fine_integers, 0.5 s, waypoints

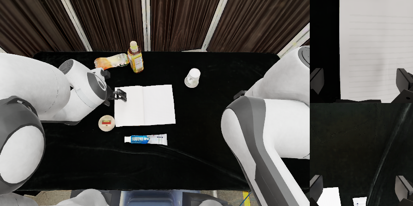R 321 -246 298, -3 -2 -100, -100 -4 3, 85. L 461 205 40, 4 -33 -94, 17 -93 33, 85. Camera 148 -2 849, 37 3 -93, 8 -100 1
32083,-24623,29837,22419,-21555,-114,8495,46146,20475,3959,27909,2498,183,8494

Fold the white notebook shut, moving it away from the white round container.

32081,-24623,29835,22418,-21555,-115,8495,47027,19545,2559,27856,2269,382,8495
